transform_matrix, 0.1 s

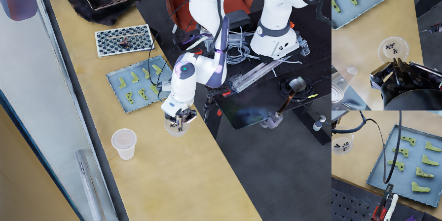R 509 192 73, 0 0 -100, -94 33 0, 12. Camera 849 869 1241, -22 -54 -82, -93 38 0
matrix: -0.334 -0.943 -0.004 0.509 -0.943 0.334 -0.002 0.192 0.003 0.003 -1.000 0.073; gripper: 0.012

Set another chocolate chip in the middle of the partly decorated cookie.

matrix: -0.437 -0.898 0.054 0.509 -0.890 0.440 0.119 0.185 -0.131 0.004 -0.991 0.063
